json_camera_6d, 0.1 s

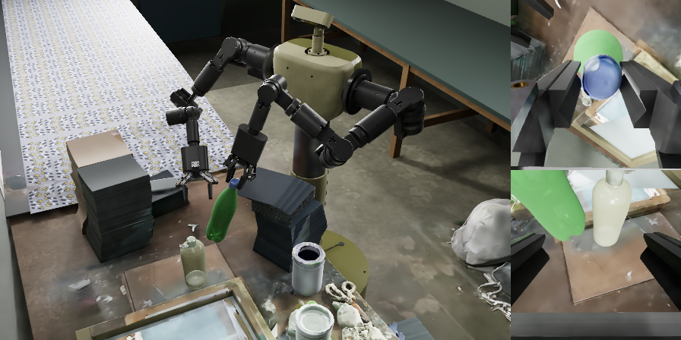R -204 106 1889, 11 94 -33, -99 8 -12, 76. L -66 39 1731, -30 77 56, 82 50 -26, 32. Camera 1385, 0 -83 -56
{"right": {"position": [-0.204, 0.106, 1.889], "rotation": [0.088, -0.337, -0.937, -0.989, 0.079, -0.121], "gripper": 0.076}, "left": {"position": [-0.066, 0.039, 1.731], "rotation": [0.480, -0.383, 0.789, 0.824, 0.504, -0.257], "gripper": 0.032}}

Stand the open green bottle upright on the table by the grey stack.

{"right": {"position": [-0.153, 0.081, 1.847], "rotation": [0.228, -0.516, -0.826, -0.957, 0.038, -0.288], "gripper": 0.078}, "left": {"position": [-0.066, 0.039, 1.731], "rotation": [0.481, -0.382, 0.789, 0.824, 0.504, -0.259], "gripper": 0.000}}
